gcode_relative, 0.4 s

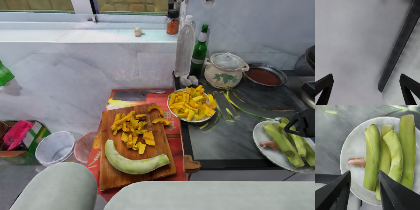R 339 -348 124, 40 11 -91, 6 -99 -9, 36. L 61 380 -385, 0 0 -100, 25 -97 0, 89. Base. Camera 64 61 508, 70 0 -71, 0 -100 0

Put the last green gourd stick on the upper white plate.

T1 G91 G1 X-6.0 Y-3.5 Z26.1 A-0.3 B-0.7 C-0.5 S36.2
